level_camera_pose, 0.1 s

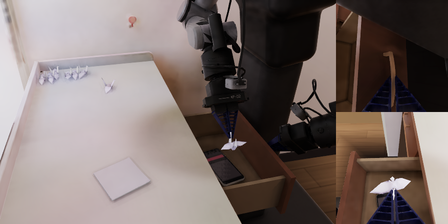R 168 475 640, 18 70 -69, -97 0 -25, 5. L 304 586 721, -68 61 42, 72 67 19, 9. Camera 516, 0 53 85, 100 0 0
R542619410518570431403500475005 L576646430432561542572567519009

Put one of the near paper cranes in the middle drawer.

R542627411518570431403500476003 L576646430432561542572567518000
